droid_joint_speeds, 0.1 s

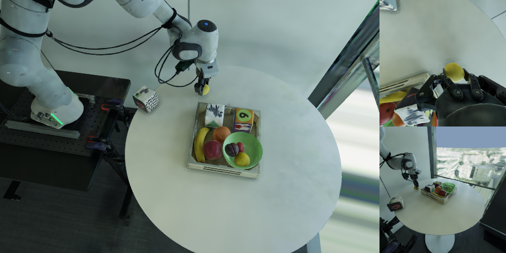R joints 27 36 -5 -110 6 147 38, 585 234 36, 1 1 -100, 33 94 1, 56. Camera 638 -479 874, -8 51 -86, 99 17 1

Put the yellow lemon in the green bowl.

[-0.04, -0.34, -0.07, -0.01, -0.09, -0.24, -0.10, 0.82]
